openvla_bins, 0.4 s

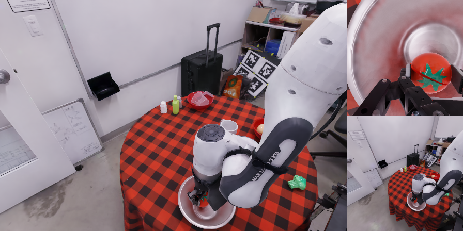R 110 308 696, 4 77 63, -82 38 -42, 57. Camera 719, -4 -78 -63

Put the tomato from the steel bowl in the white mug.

139 65 106 128 135 133 49
